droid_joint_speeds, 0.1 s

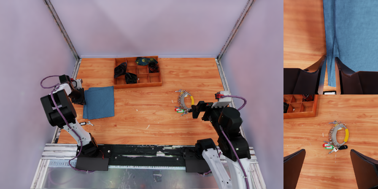R joints 10 18 46 -46 1 8, 176 -271 263, 94 15 -32, 12 -98 -13, 88. L joints 26 102 62 -33 11 17, 311 430 25, 33 -7 -94, 12 -99 11, 18. Camera -174 2 954, 51 3 -86, 2 -100 -2

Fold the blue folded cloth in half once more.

[0.00, 0.00, 0.00, 0.00, 0.00, 0.00, 0.00, 0.00, 0.01, 0.03, -0.01, 0.00, 0.00, 0.79]
